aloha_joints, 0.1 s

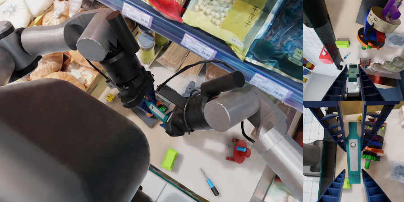R joints -71 -65 70 -113 -102 59 -121, 291 -52 177, -16 47 -87, 99 4 -16, 35. L joints -48 45 -36 -117 84 82 -71, 294 3 204, -11 -53 -84, 99 5 -16, 24. Camera 112 -112 886, 28 18 -94, 54 -84 0
[-0.838, 0.778, -0.622, -2.036, 1.462, 1.435, -1.247, 0.24, -1.240, -1.132, 1.214, -1.975, -1.779, 1.033, -2.107, 0.34]

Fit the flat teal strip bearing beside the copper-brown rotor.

[-0.837, 0.779, -0.622, -2.036, 1.463, 1.437, -1.247, 0.00, -1.243, -1.142, 1.208, -1.979, -1.788, 1.039, -2.111, 0.34]
